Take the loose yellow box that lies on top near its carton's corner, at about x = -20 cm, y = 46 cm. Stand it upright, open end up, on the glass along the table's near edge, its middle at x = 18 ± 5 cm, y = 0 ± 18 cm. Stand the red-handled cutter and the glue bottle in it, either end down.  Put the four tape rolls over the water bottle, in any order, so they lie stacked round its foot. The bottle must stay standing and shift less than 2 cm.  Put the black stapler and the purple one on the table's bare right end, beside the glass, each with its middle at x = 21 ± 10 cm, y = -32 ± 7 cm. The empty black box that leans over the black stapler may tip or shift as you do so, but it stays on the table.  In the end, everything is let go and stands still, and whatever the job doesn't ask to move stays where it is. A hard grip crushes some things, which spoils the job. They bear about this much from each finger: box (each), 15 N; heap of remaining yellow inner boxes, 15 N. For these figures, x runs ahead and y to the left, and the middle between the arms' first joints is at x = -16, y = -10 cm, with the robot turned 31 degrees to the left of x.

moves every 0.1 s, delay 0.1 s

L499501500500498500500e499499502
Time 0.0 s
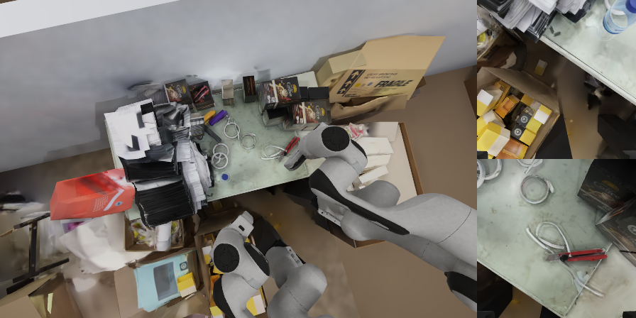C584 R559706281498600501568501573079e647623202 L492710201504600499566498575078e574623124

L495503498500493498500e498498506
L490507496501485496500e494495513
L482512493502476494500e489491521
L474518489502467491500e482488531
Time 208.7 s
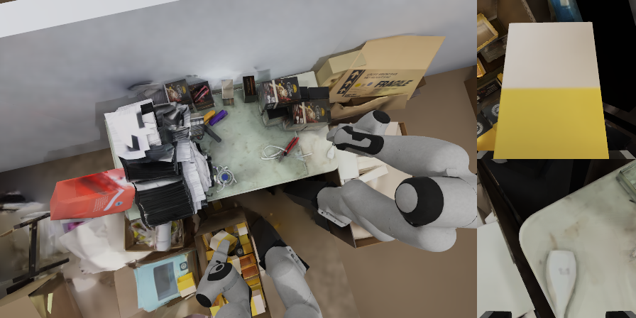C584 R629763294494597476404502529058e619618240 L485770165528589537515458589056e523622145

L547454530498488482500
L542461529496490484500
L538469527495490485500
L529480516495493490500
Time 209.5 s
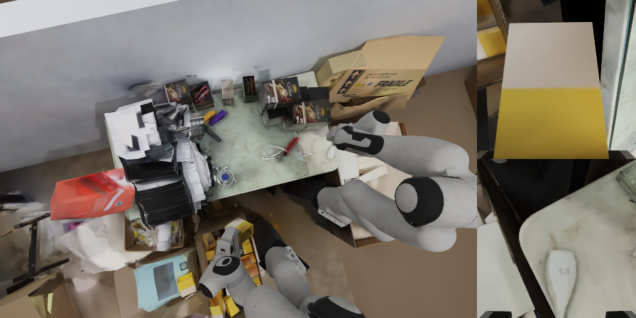C584 R629763294494597476404502529058e619618240 L502753186547577544485457589056e549617160

L522492524496494489500
L521492528496493488500
L522492535496493486500
L518494527497495489500
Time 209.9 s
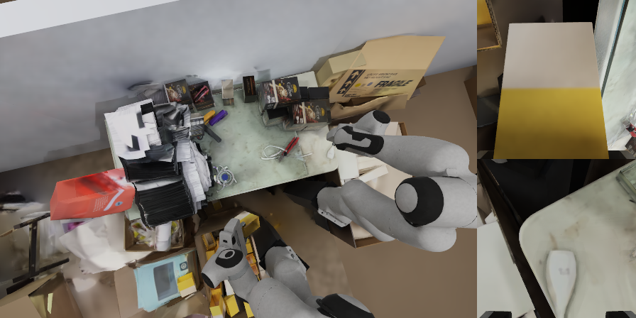C584 R629763294494597476404502529058e619618240 L507751194552572546476461589056e551618161

L517496529497495488500
L518497532497494486500
L520498538497493484500
L517499531498494487500
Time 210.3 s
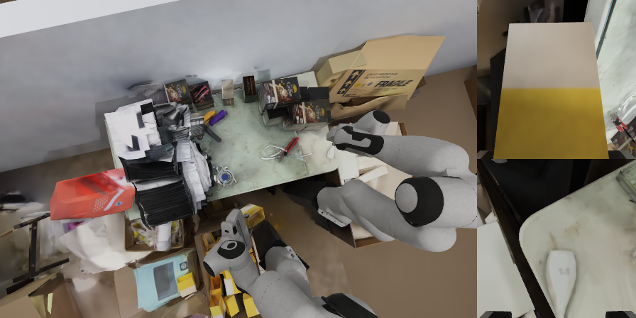C584 R629763294494597476404502529058e619618240 L513749206558566547467467588056e550618162

L517499532498495486500
L517499534498494485500
L519499539498493484500
L516499531498495487500
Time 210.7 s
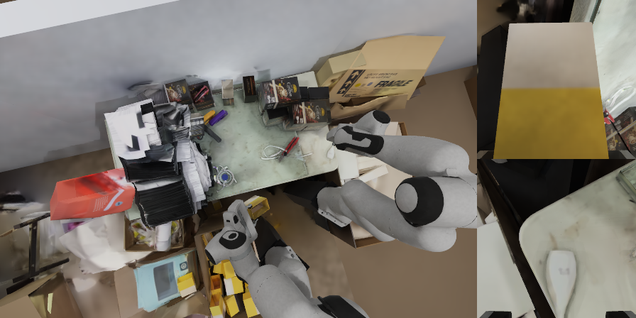C584 R629763294494597476404502529058e619618240 L517747217564559550458473586056e545618161

L516500532498495486500
L515500534497494486500
L517501540497493485500
L513503532497494488500
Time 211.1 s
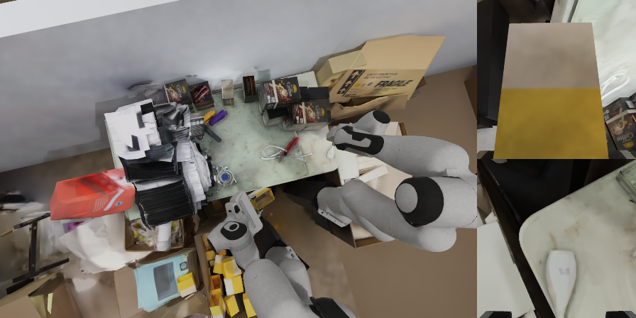C584 R629763294494597476404502529058e619618240 L522746228569550552451480585056e537619161

L514503533497495488500
L514503535497494487500
L516503540497493485500
L512504530497495489500
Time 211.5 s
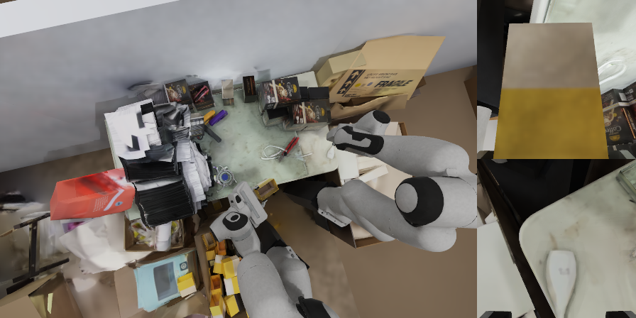C584 R629763294494597476404502529058e619618240 L527744239572542555444488582056e528621161

L512506529497495489500
L511507529497495489500
L511512529497494489500
L512517528498495490500
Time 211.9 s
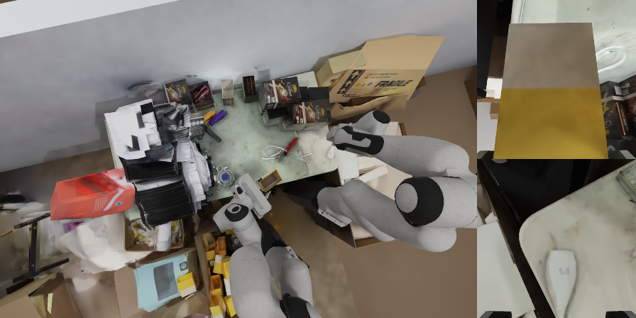C584 R629763294494597476404502529058e619618240 L530744247574536557441494580056e519625162

L508524520498496493500
L505527511498497495500
L501527505498498496500
L500521501
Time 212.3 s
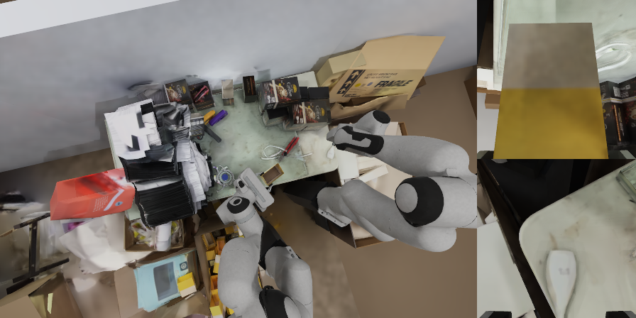C584 R629763294494597476404502529058e619618240 L533750253574532559438501578056e507631164

L499519499
L499517498
L500517497
L500517496501501503500
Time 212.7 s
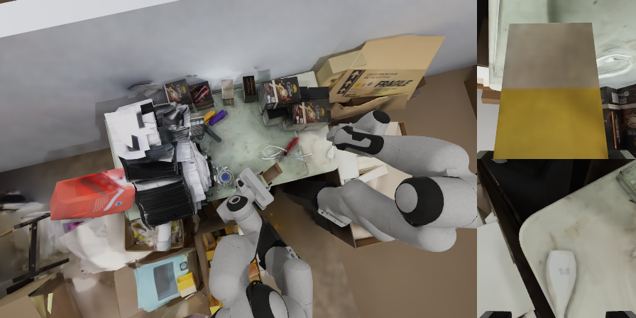C584 R629763294494597476404502529058e619618240 L532753254574530560436503577056e501636165

L500517496501502503500
L500518496501502503500
L500515496501502503500
L500512496500502502500
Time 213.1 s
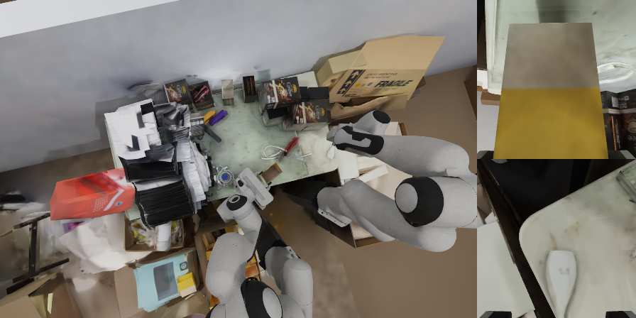C584 R629763294494597476404502529058e619618240 L532756254574530560436502577056e499638166

L500509496
L500507495500502503500
L500507495500502503500
L500507495500502503500
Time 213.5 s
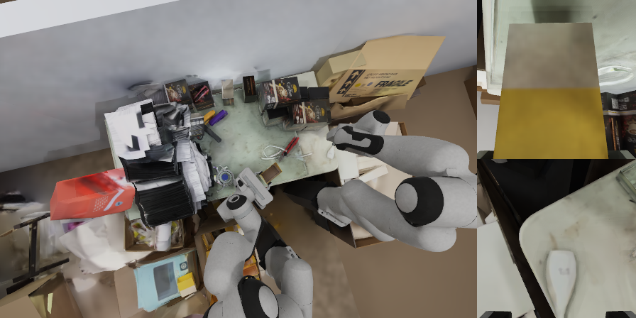C584 R629763294494597476404502529058e619618240 L532757254574530560436502577056e498639166

L501505495
L501504496
L501502497
L501501498
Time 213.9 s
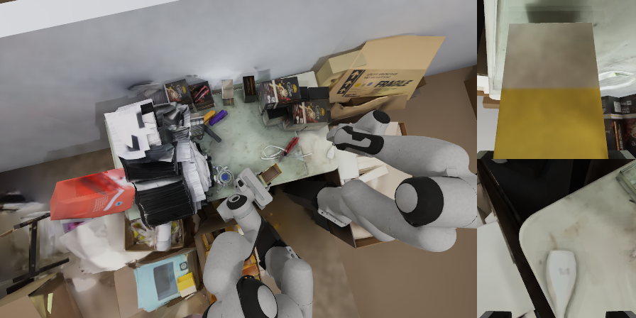C584 R629763294494597476404502529058e619618240 L532758254574532559437501578056e497640166

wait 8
L498500502
L498501505
L498502507
L498503507
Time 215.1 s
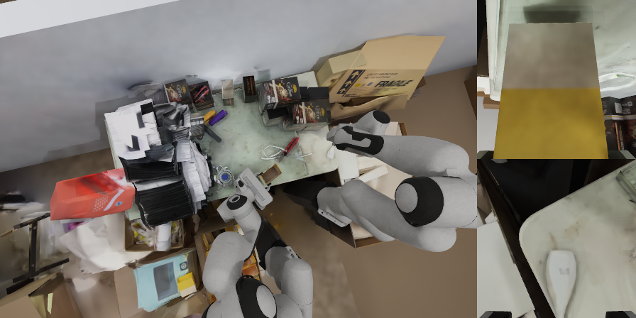C584 R629763294494597476404502529058e619618240 L533759253574532559437501578056e497640166

L499504508
L499506507
L500507507
L500508507
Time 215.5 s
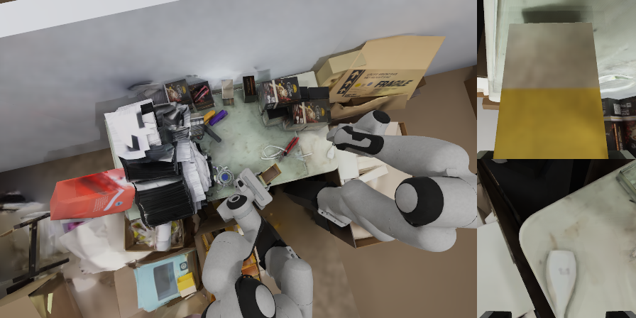C584 R629763294494597476404502529058e619618240 L532759253574532559437501578056e496641166

L500508507
L500508506
L500509506
L500500500
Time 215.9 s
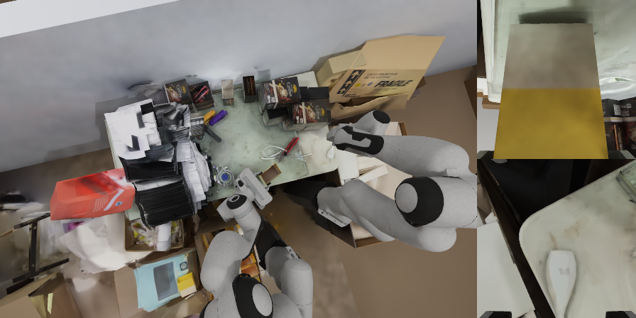C584 R629763294494597476404502529058e619618240 L532760254574531560437501578056e495642166

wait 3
L500502500
L500504500
L500504500
L500504500
L500504500500500500517
L500504500500500500517
L500503501500500500511
L502502502
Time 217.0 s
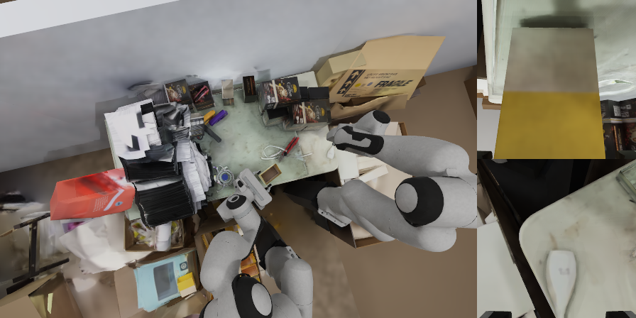C584 R629763294494597476404502529058e619618240 L532761253574532560437501578074e494642166

L502501503
L501500503
L499499503
L498499502
